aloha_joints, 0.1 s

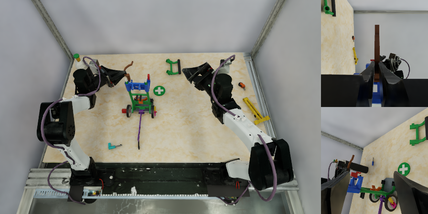R joints 16 72 44 23 -9 54, 396 -147 265, 91 41 -9, 16 -55 -82, 76. L joints 1 102 51 50 50 -89, 442 164 222, 66 -75 -1, 1 -1 100, 8. Camera -158 -46 946, 49 4 -87, 1 -100 -4
[0.024, 1.772, 0.896, 0.869, 0.870, -1.554, 0.09, 0.279, 1.263, 0.771, 0.404, -0.158, 0.941, 0.86]

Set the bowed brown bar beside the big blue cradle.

[0.028, 1.798, 0.884, 0.909, 0.884, -1.558, 0.00, 0.279, 1.263, 0.771, 0.404, -0.158, 0.941, 0.86]
